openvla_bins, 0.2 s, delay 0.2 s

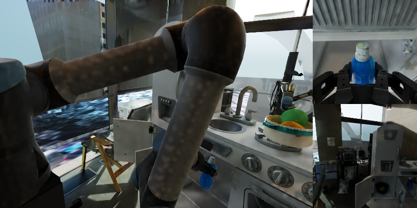R 207 259 608, 64 52 57, 55 21 -81, 38. Camera 235, 4 -97 -24

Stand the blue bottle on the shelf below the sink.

130 129 134 130 127 126 0
